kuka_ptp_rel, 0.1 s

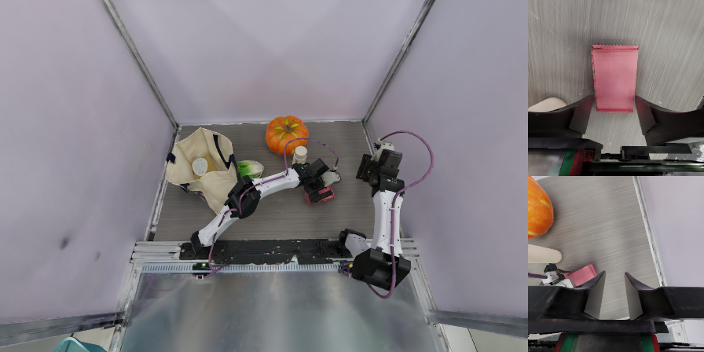R joints -20 56 54 -39 -4 -2, 268 -390 200, 74 -19 -65, -26 -97 -1, 39. L joints -61 140 122 -40 9 14, 259 -207 40, 11 -53 -84, -98 -21 1, 87. Camera -170 16 951, 50 2 -87, -1 -100 -3

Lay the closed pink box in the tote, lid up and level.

R: GRIP(40.2)
L: PTP_REL {A1 0.00, A2 0.10, A3 -0.49, A4 0.55, A5 0.00, A6 0.00}
L: GRIP(87.6)
